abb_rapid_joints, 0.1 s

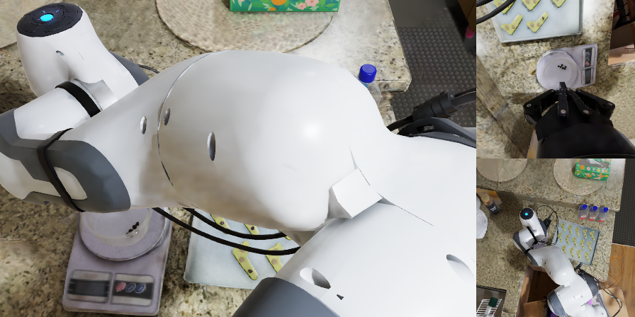R joints 14 15 5 -112 -1 127 -35, 573 192 114, 1 0 -100, -81 58 -1, 0. Camera 90 180 812, 55 -24 -80, -37 -93 2
MoveAbsJ [13.8,14.7,4.8,-112.3,-1.2,127.2,-34.7], vmax, fine, tool0;
g_MoveTo 0.1;

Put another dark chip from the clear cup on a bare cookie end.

MoveAbsJ [13.6,15.9,4.9,-110.6,-0.7,126.2,-35.8], vmax, fine, tool0;
